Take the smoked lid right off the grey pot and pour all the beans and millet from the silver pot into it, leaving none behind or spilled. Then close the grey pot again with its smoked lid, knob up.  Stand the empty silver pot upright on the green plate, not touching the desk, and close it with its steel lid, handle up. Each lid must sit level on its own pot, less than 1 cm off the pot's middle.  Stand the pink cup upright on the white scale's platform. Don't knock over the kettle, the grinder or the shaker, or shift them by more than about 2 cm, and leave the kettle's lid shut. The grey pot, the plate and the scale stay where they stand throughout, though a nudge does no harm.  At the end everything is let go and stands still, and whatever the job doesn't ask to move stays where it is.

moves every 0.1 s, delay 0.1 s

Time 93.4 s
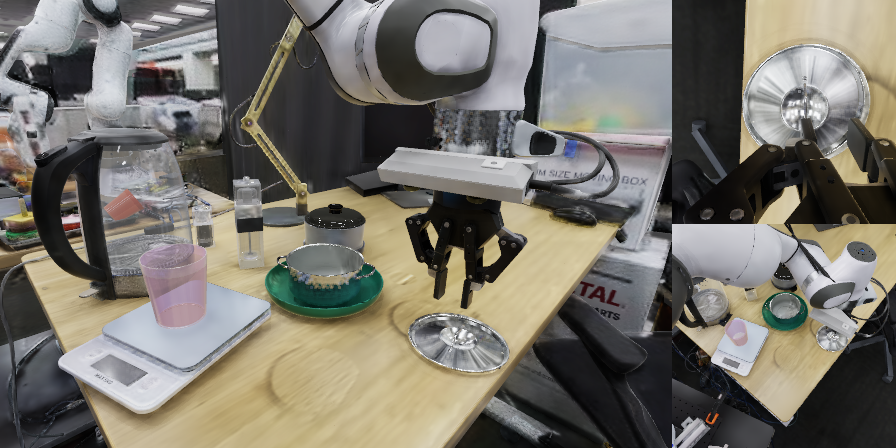C519 R538559348500600499421501562031e440437310

R508502494
R507502497
R505502500
R505502501
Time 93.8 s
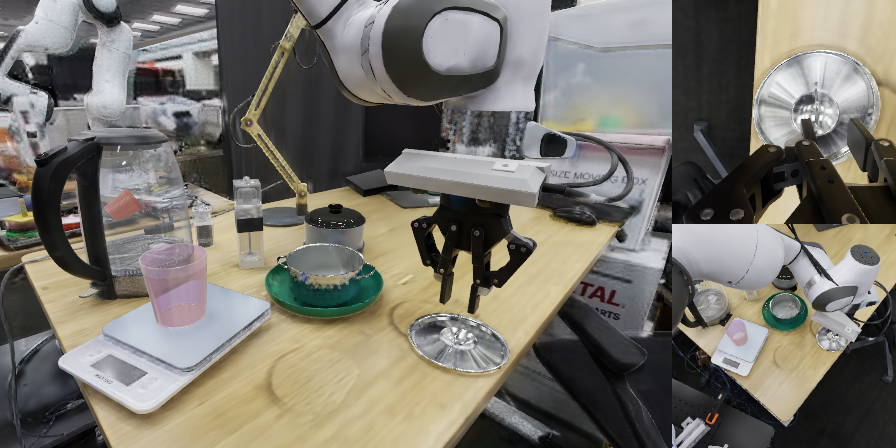C519 R539559346500600499421501562031e441437309

R504502502
R505502502
R505502501
R505501501
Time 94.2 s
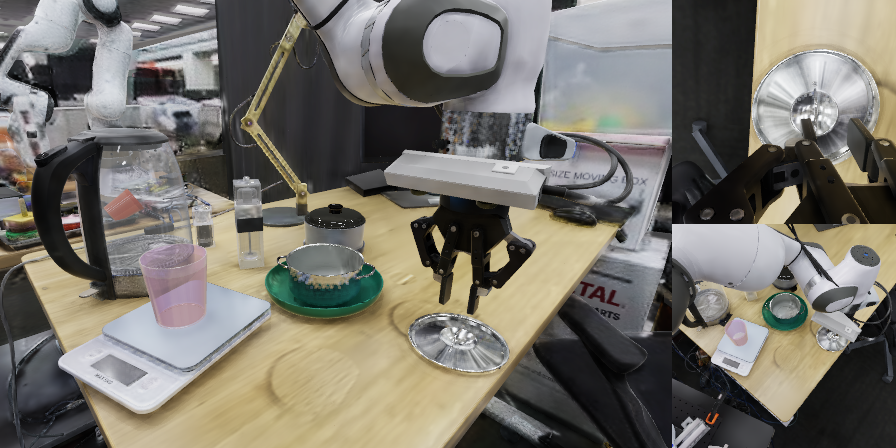C519 R539559347499600499421500561031e441437309

R504500501
R503500502
R503500502
R502501502
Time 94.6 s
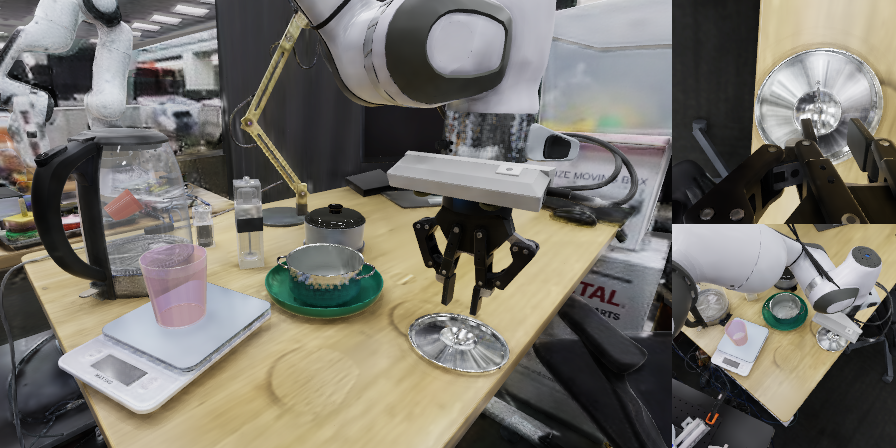C519 R539559346500600500421500561031e442437308

R502501501
R501502500
R500502500
hold
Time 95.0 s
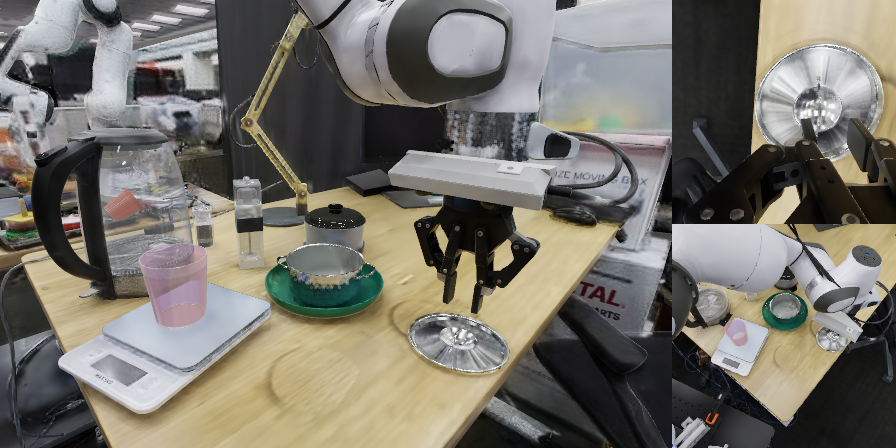C519 R540559347500600500421500561031e442437308

hold
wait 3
R499507499
R499514499
R500518499
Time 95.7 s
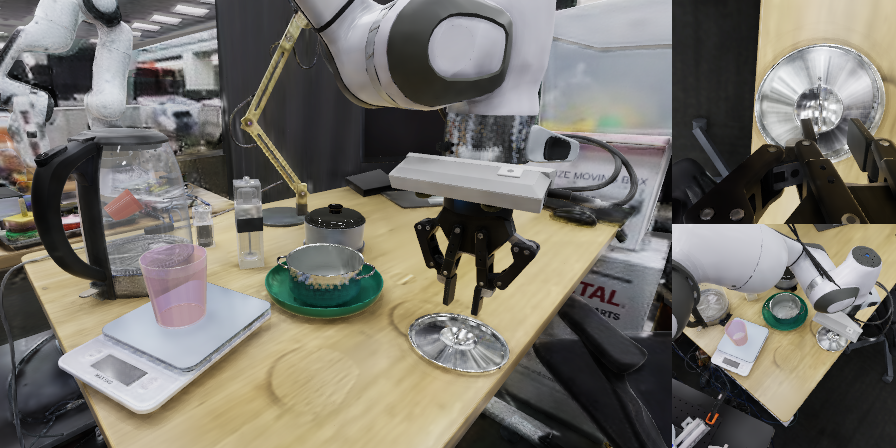C519 R540560347500600500421500561031e442438309

R501516500
R502515501
R503512502
R503511503
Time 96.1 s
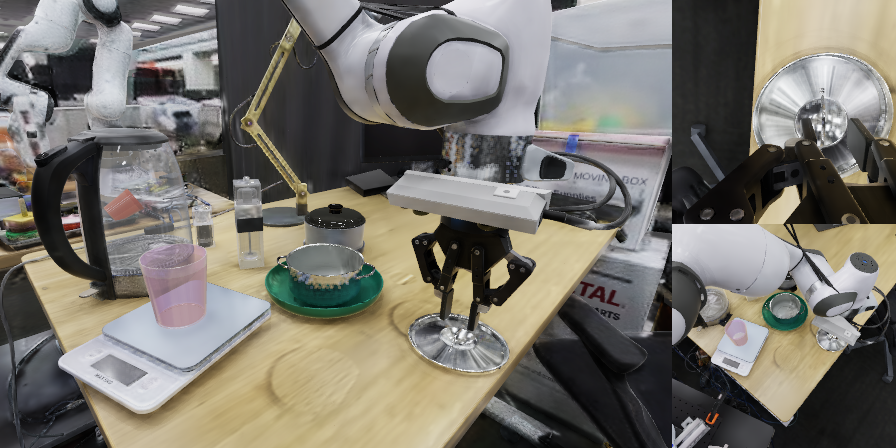C519 R539565346499600498421500561031e443440309

R502511503
R502508504
R502508504
R502508504
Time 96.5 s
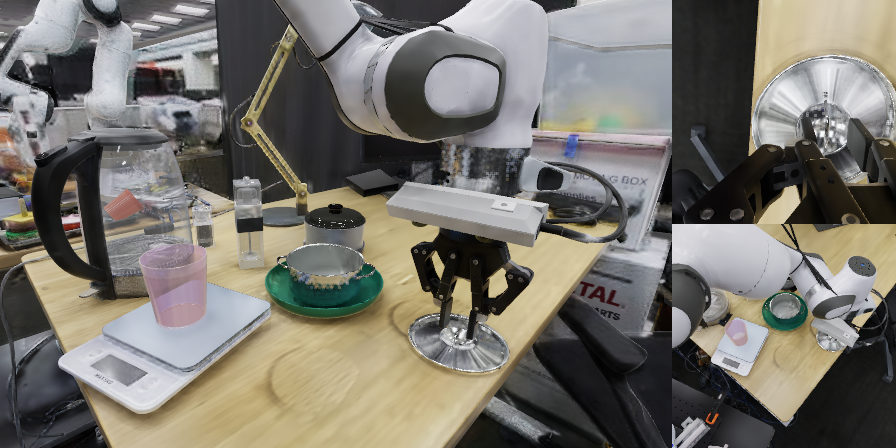C519 R539567346499600498421501561031e444441310

R502506503
R502505503
R502503503
R502502503
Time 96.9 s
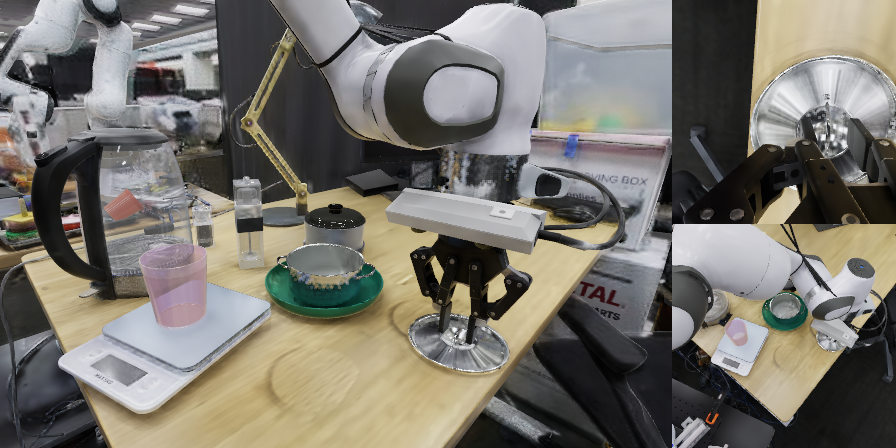C519 R539569346499600498421501561031e444442310

R502501504
R502501504
R501501503
R501501502
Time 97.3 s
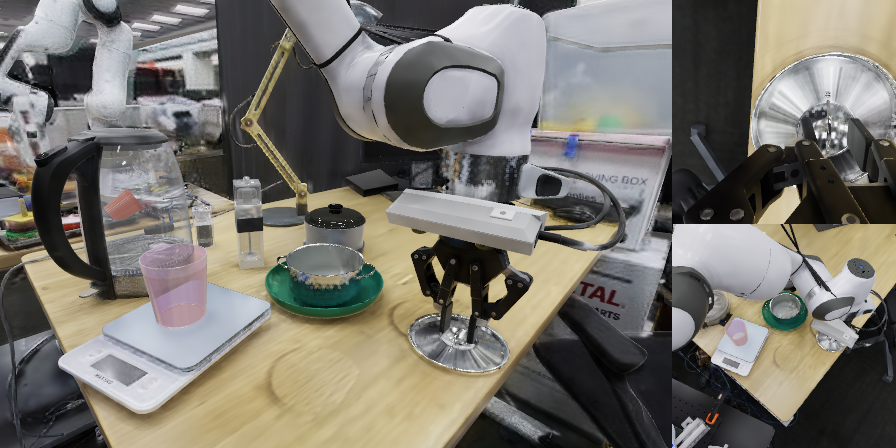C519 R540569346500600498421501561031e445442310

R500501501502500500469
R499501501501500500469
R499501502501500500470
R498500501501499500486
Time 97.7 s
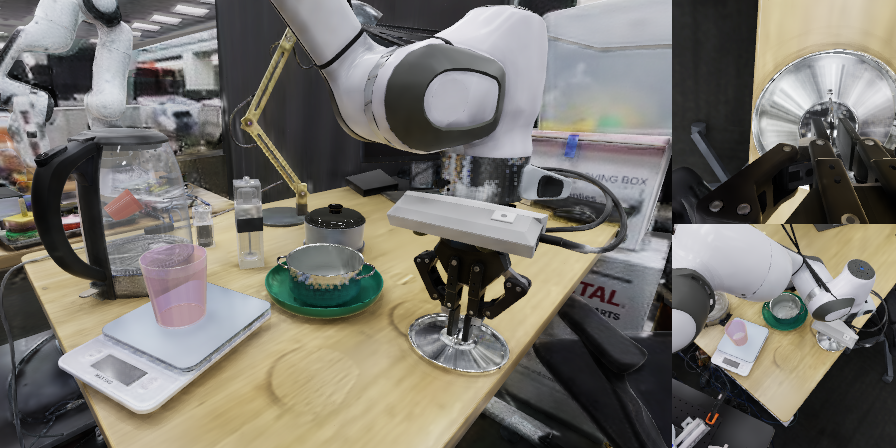C519 R540569346500600499421501561009e445442310

hold
hold
hold
hold
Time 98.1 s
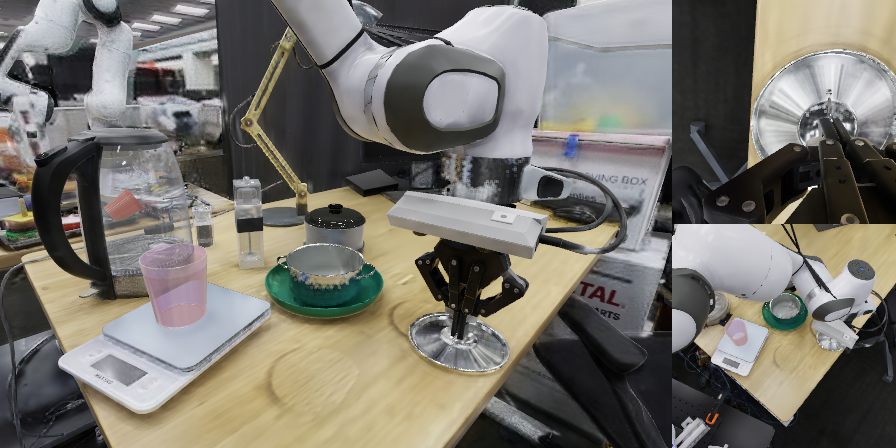C519 R540569347500600500421500561004e445443310

hold
hold
hold
hold
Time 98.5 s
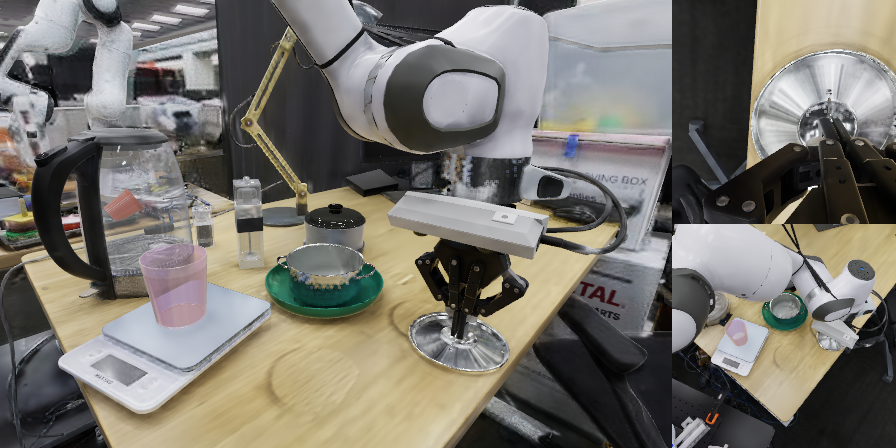C519 R540569347500600500420500561004e445442310

hold
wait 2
R498500499
hold
hold
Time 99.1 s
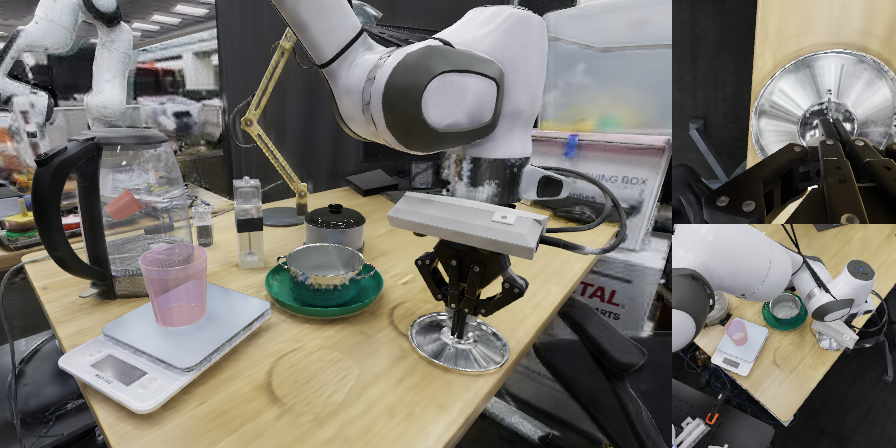C519 R540569347501600500420500561004e445442310

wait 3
R498490499
R499480499
R494471504
R489463509
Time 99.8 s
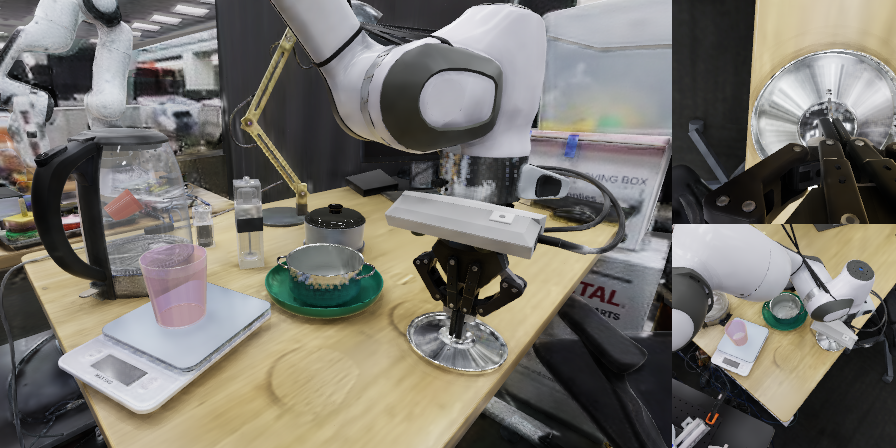C519 R539568347500600500420500561004e444441310

R475457518499502500496
R464454525499504500496
R459458526498505500496
R459462524498506500496
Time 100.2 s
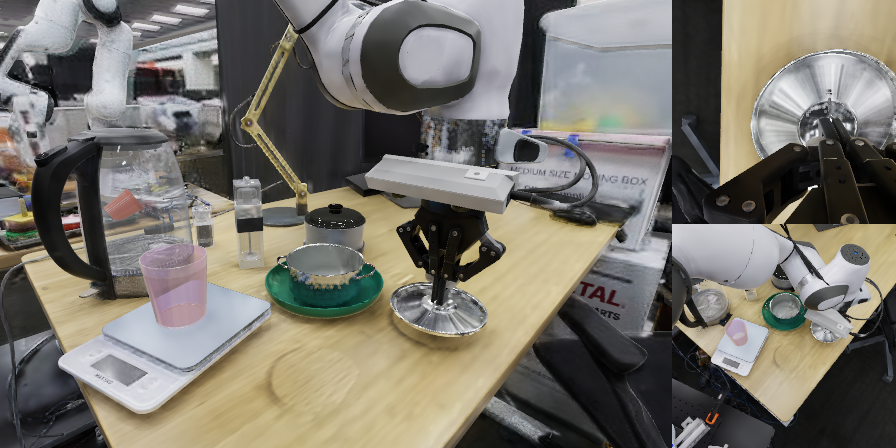C519 R531558355500600502421498561004e437434310

R462467520497505499496
R475475510497505499497
R477476509497504498496
R478476511497505498496
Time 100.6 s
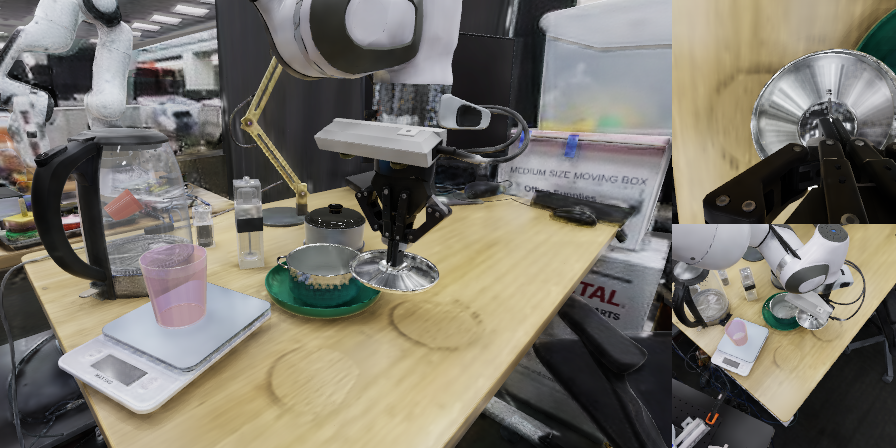C519 R519551363498600503423497564004e429427310

R475474515497505498496
R481477512496504497496
R479478514496504497496
R476479515496504497496
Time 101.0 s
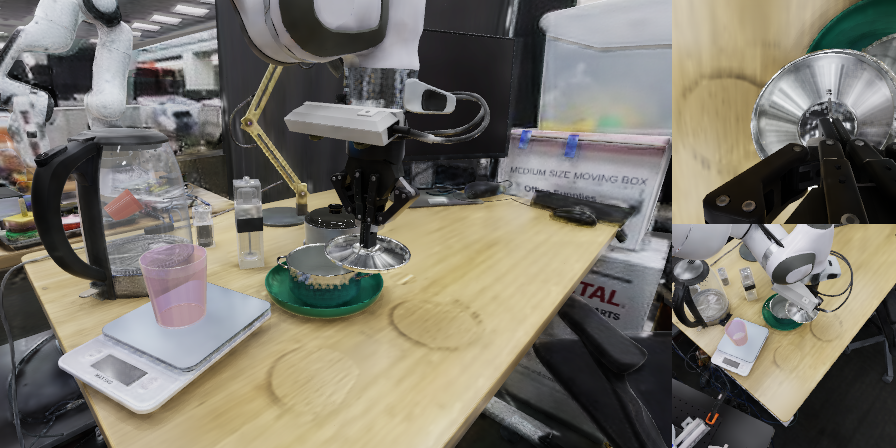C519 R511548368498600503425496566004e425423310

R474480517496504497496
R473486518497504497496
R476491516497504497496
R486494510497503497496
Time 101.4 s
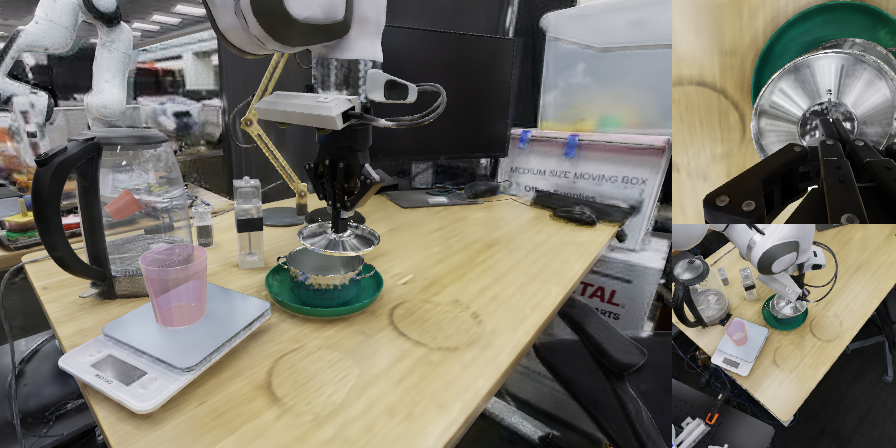C519 R501546375498600503427497568004e420421311

R496501505497503496496
R504505502498502496496
R508508501498502495496
R509509502498502496496
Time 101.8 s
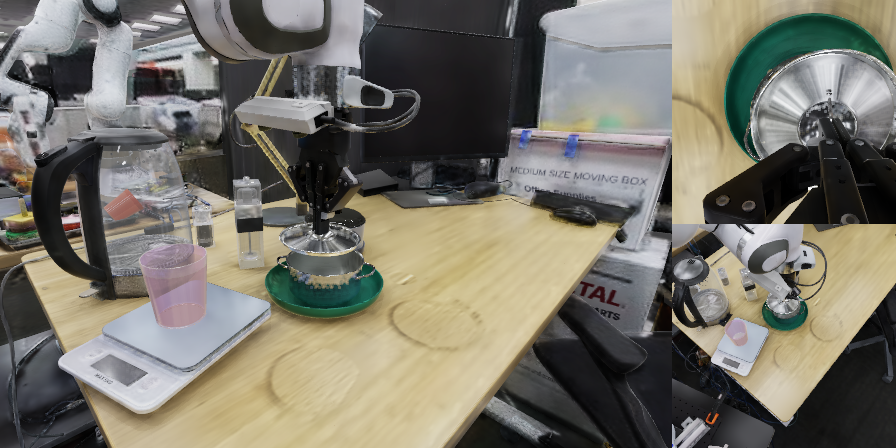C519 R495548377497600502427497569004e418420312

R510507504498502496496
R511506506498502496496
R512506507498501496496
R512506506498501496496
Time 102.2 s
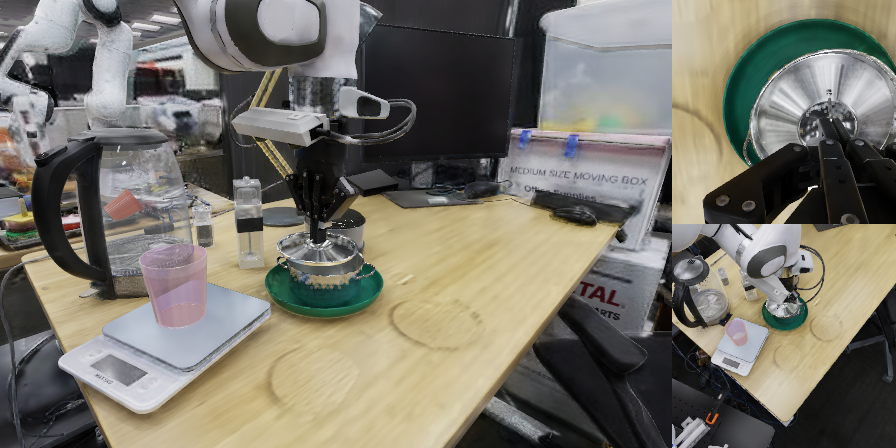C519 R494551376498600501428497569004e418421313

R512507506499501496496
R513506506499501496496
R512503506499502497496
R512500506499502497496
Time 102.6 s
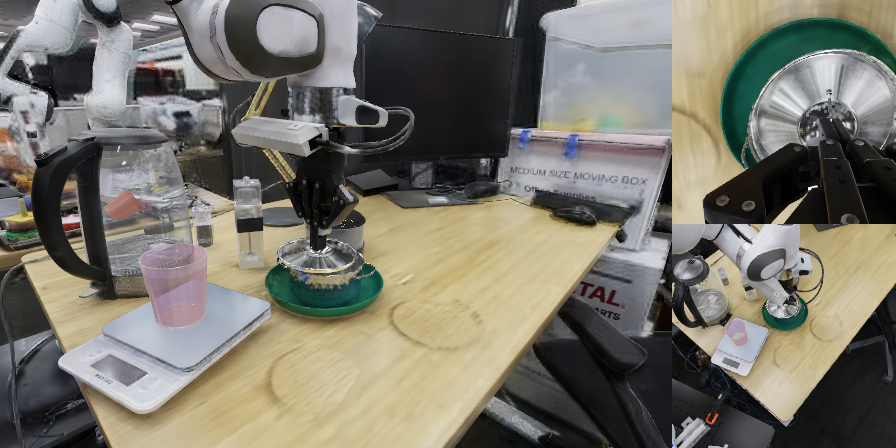C519 R494554376498600501427498569004e419422314

R512498507499502497496
R512497507499502497496
R512496507499502497496
R512497506499501497496
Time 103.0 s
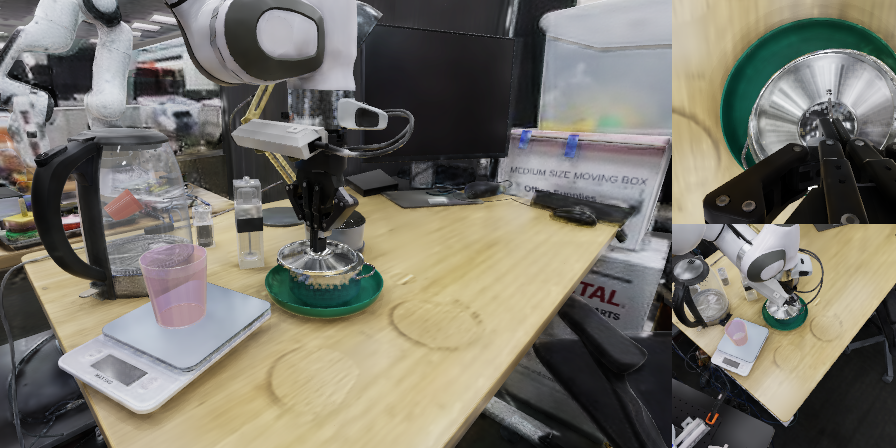C519 R495554376499600501428498569004e419422314

R510498505
R507500503
R504501501
R502501500
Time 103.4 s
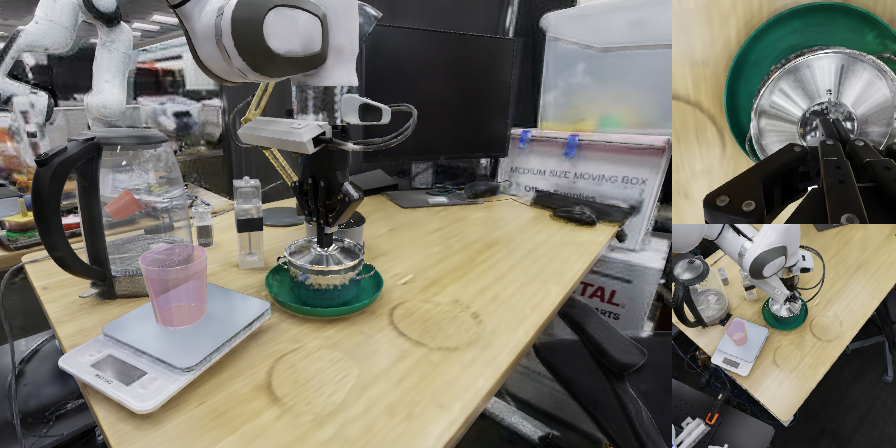C519 R497553378501600500429501570004e420423314

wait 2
R499499498
R499499498
R499499498
R499499498
R499499499
R499499499
R498499499
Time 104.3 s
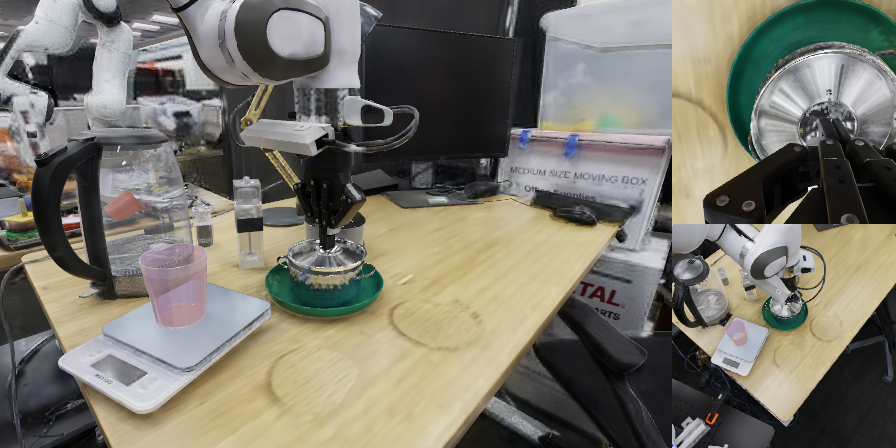C519 R497554378501600500429501570004e420424315

R498499499
R498499500
R499498500
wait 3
R499501499
R498504498
R498507498
R498507498
R498508497
R498507497
R499507498
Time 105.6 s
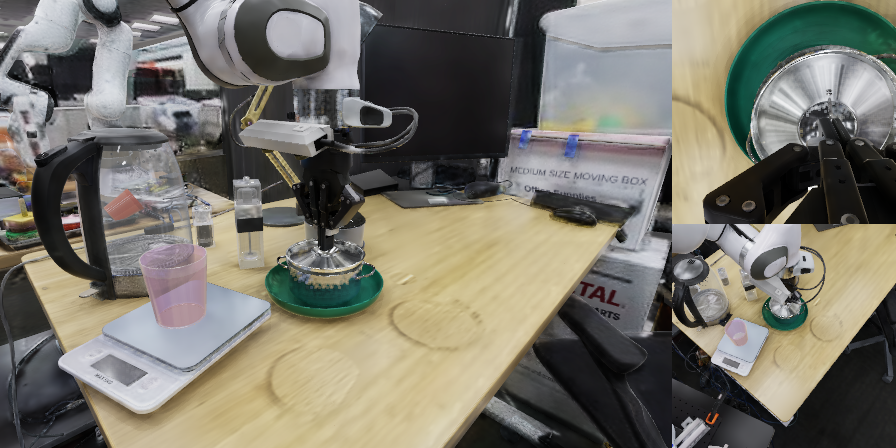C519 R497554378501600500429500570004e420424315

R499506498
R499506499
R500506499
R501505500
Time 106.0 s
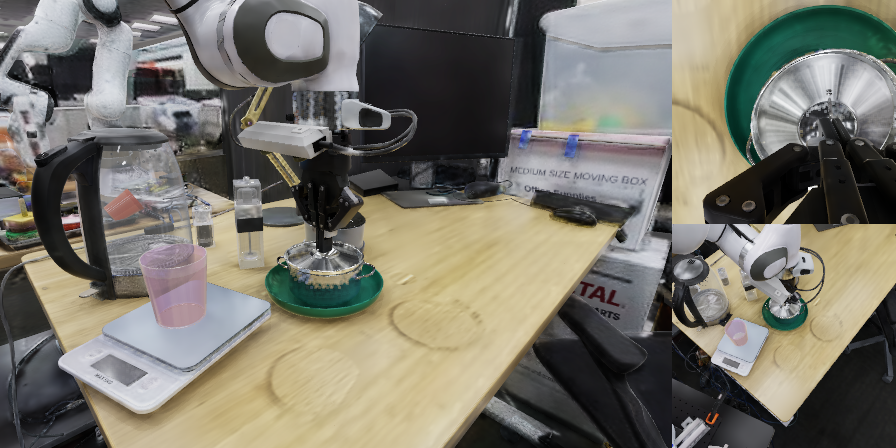C519 R497555377500600500429500570004e420424315

R501504501501500499523
R501503501500500500523
R501503501500500500523
R500502501500500500511
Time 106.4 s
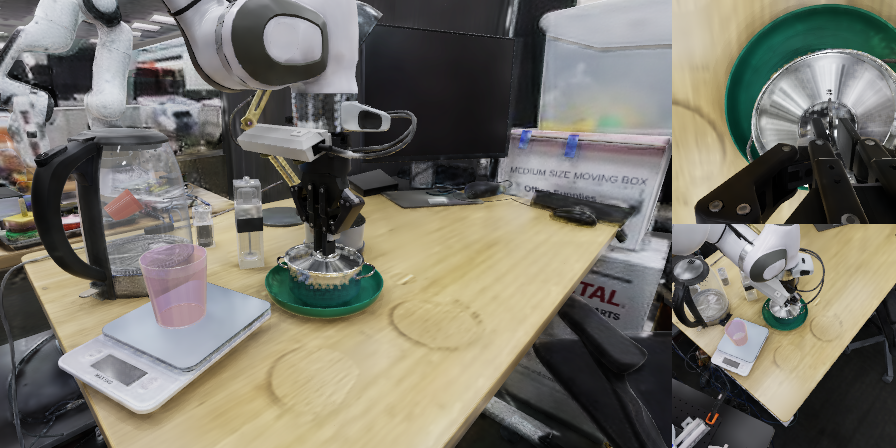C519 R497556377501600500429501570027e420424315

hold
hold
R500498501
R500498501
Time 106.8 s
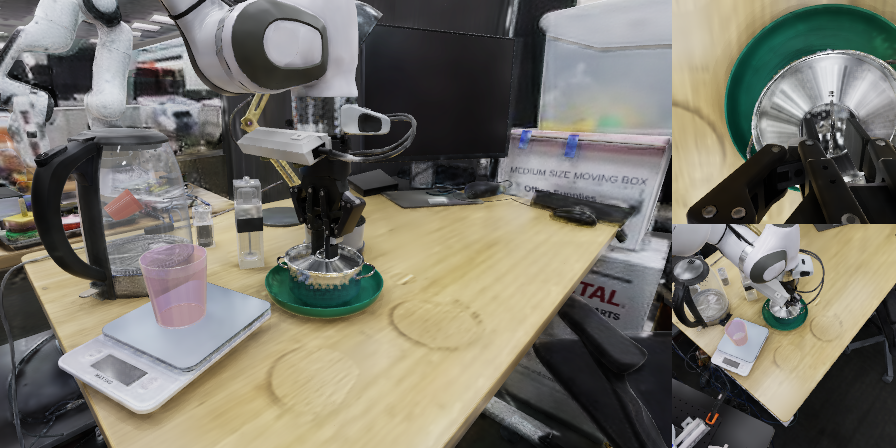C519 R497556377501600500429501570027e420424315

R500498501
R500498501
R500498501
R500498501
R500498501
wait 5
R499489500
R499478500
R498471498500500501519
R496467496500500500519
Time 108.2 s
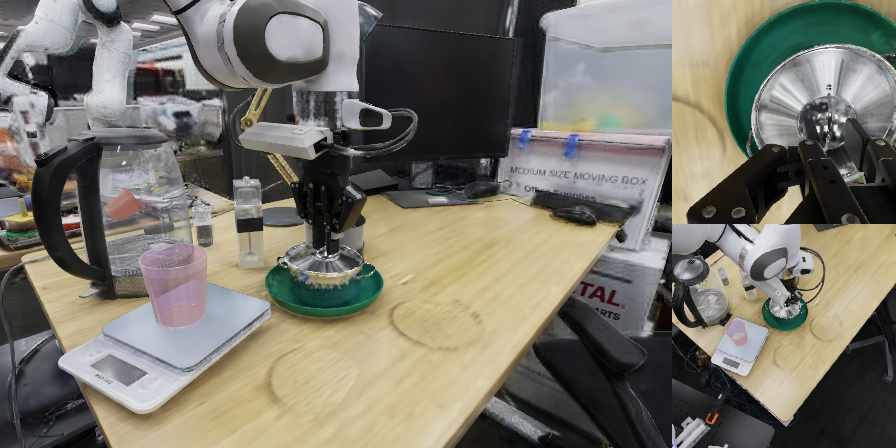C519 R497554378501600500429501570027e420423314

R493463492500500500540
R490460488499500500540
R487460484498500500540
R486461481498499499533
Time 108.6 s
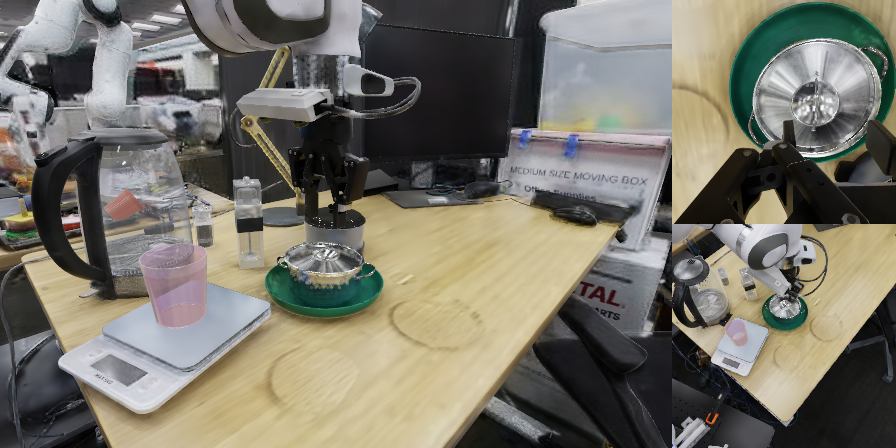C519 R497543378500600502429499570063e417419310

R489473482498500499520
R491485484498500498507
R494496487497500498500
R497502489497500498500
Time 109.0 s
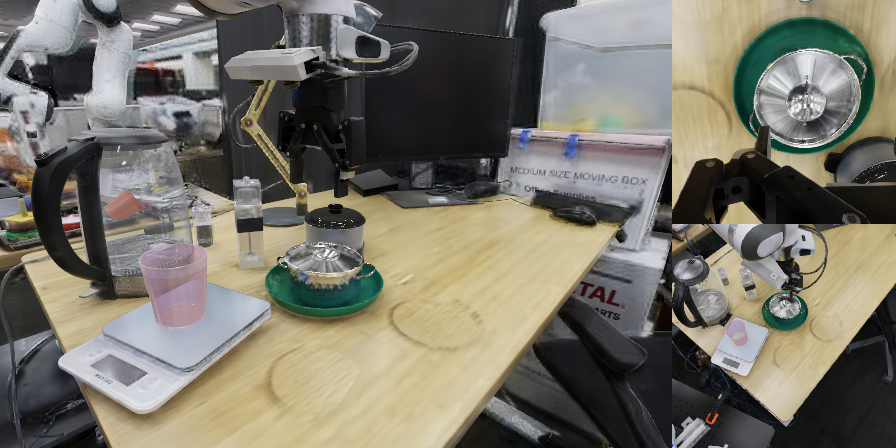C519 R494534377499600503428497570089e413414306

R498503490497500498500
R500502491497501498500
R500501493498501498500
R500499496
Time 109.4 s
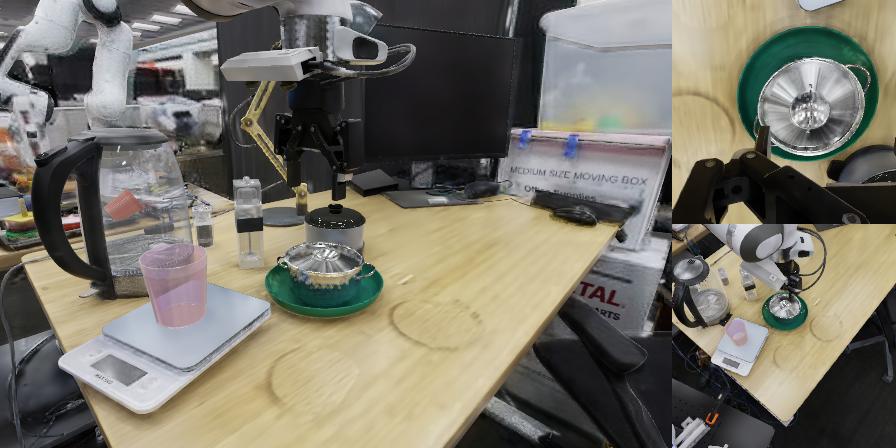C519 R493535374500600501428499569089e413414305

R500498499
hold
hold
hold
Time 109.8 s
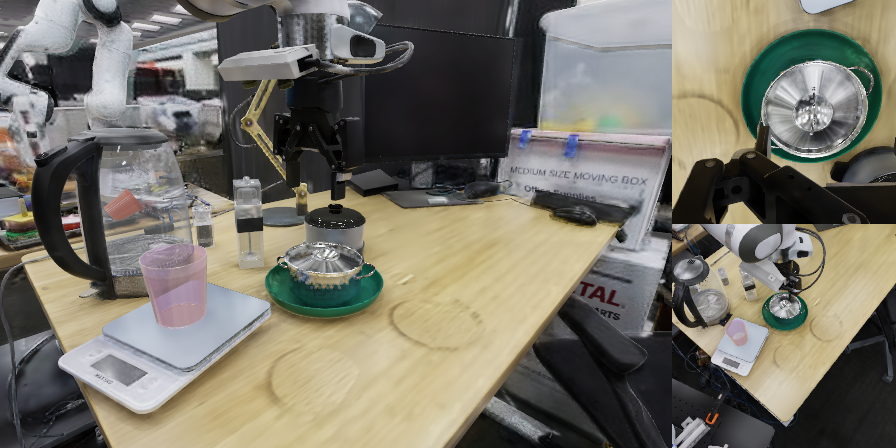C519 R493534374501600500428500570089e412414305

hold
hold
hold
hold
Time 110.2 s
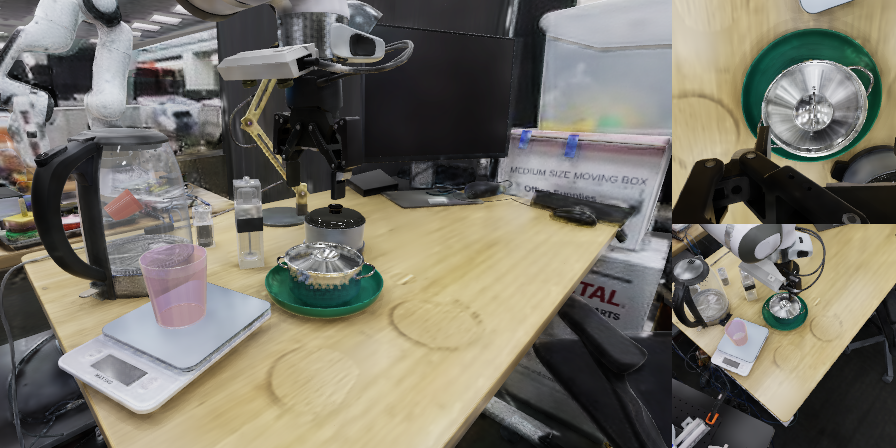C519 R493534374501600500428500570089e412413304

hold
hold
hold
hold
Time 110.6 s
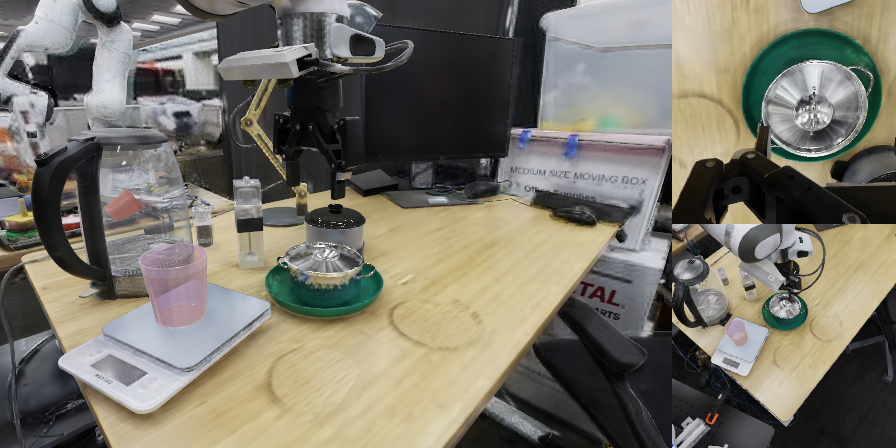C519 R493534374501600500428500570089e412413304

hold
hold
hold
hold
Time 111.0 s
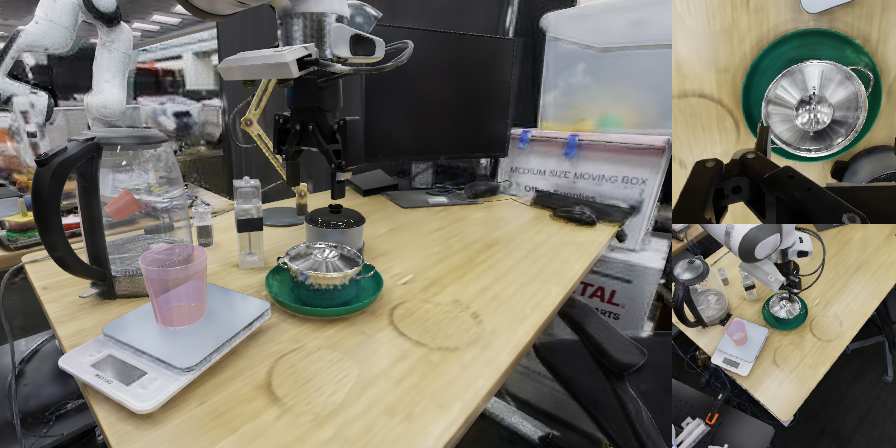C519 R493534374501600500428500570089e412413304

done
